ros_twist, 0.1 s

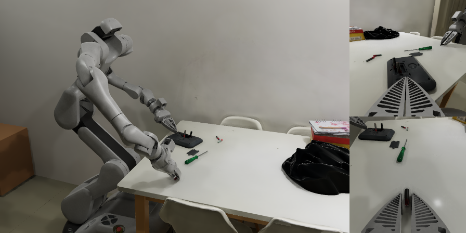R 484 -299 19, 13 66 -74, 98 -19 0, 23. L 312 168 36, 76 -51 -40, -56 -83 -1, 0. Camera 967 -1675 838, -32 89 -34, 94 34 0

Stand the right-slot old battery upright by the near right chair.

right_twist: {linear: {x: 0.000, y: 0.000, z: 0.000}, angular: {x: 0.00, y: 0.00, z: 0.00}}
right_gripper: {position: 0.022}
left_twist: {linear: {x: 0.000, y: 0.000, z: 0.000}, angular: {x: 0.00, y: 0.00, z: 0.00}}
left_gripper: {position: 0.000}
